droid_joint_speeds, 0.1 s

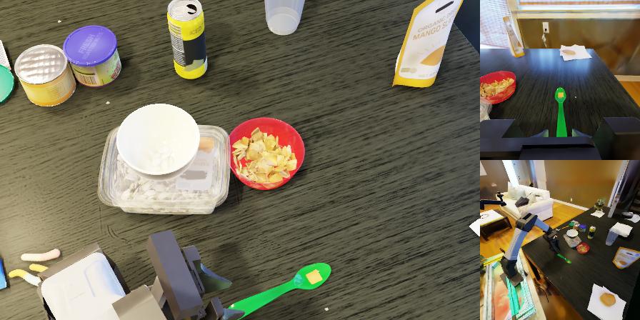R joints 8 137 87 -62 69 114, 382 -92 50, -1 -94 -33, -100 1 0, 40. Camera 147 -3 788, 49 -22 -84, -42 -91 0

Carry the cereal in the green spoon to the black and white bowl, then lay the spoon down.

[-0.11, -0.04, -0.12, 0.29, 0.03, -0.27, 0.45]
